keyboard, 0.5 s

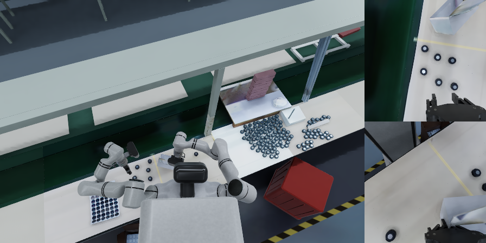R -67 1321 463, -10 99 -5, -95 -8 29, 2. L -366 1252 394, 0 100 0, 51 0 -86, 43. Camera 1409, -2 86 51, 100 2 0

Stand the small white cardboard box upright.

R> a15 f2 w6 i14 q25 x2
